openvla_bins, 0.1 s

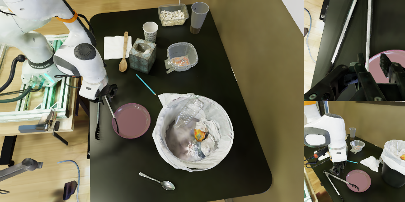R -214 -2 997, 1 46 89, 91 -38 19, 32. Camera 994, 0 -45 -89

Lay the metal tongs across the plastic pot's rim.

128 130 133 128 128 128 92
